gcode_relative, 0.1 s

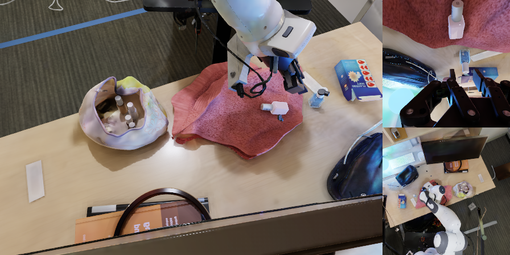R 590 133 118, 5 64 -77, -100 3 -3, 36. Camera 965 -126 607, -45 0 -89, -2 100 1

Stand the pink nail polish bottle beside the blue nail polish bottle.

G91 G1 X2.8 Y-10.6 Z-2.1 A-1.1 B0.1 C0.2 S36.5
